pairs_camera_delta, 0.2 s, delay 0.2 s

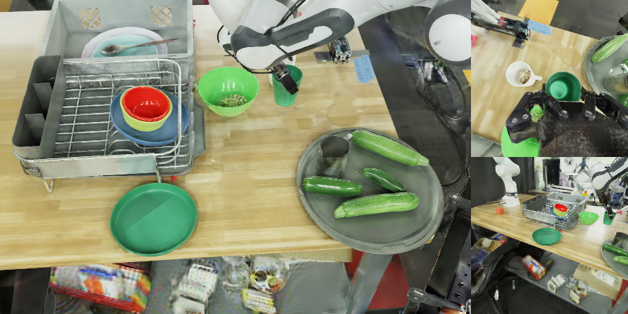R 130 -189 1249, 47 42 77, 35 71 -61, 76. Camera 941, 0 -64 -76

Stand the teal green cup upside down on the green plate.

position x=-5 y=-5 z=-32 rotation rx=+4.0 ry=-0.2 rz=+8.4 grip=-40
